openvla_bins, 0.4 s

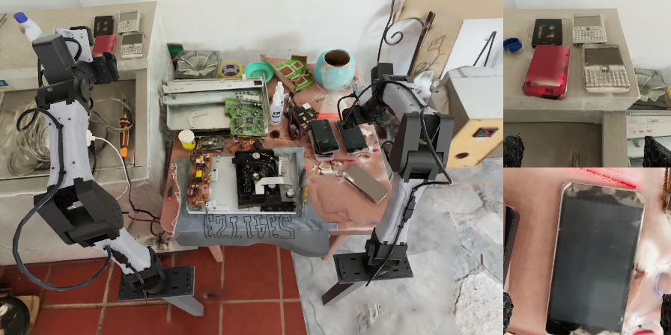R 363 -151 1030, -8 26 96, 97 -20 13, 93. L -401 -282 789, -5 -60 80, 100 -7 1, 75. Camera 895, -2 -53 -85

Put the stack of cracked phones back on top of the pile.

127 122 134 127 128 130 253 128 128 128 128 128 128 206
